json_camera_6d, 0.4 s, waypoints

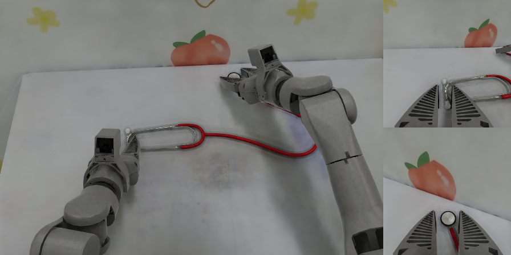R 111 -135 1054, -36 -24 90, 89 -38 26, 55. L -155 32 948, 3 -37 93, 100 4 -2, 29. Camera 828, 0 -55 -84
{"right": {"position": [0.111, -0.135, 1.054], "rotation": [-0.283, -0.891, -0.356, 0.888, -0.384, 0.255], "gripper": 0.055}, "left": {"position": [-0.155, 0.032, 0.948], "rotation": [0.027, -0.929, -0.370, 0.999, 0.036, -0.019], "gripper": 0.029}}

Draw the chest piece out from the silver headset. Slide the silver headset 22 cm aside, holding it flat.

{"right": {"position": [0.113, -0.134, 1.056], "rotation": [-0.283, -0.890, -0.359, 0.887, -0.385, 0.254], "gripper": 0.056}, "left": {"position": [-0.153, 0.033, 0.949], "rotation": [0.011, -0.928, -0.373, 0.999, 0.025, -0.031], "gripper": 0.030}}
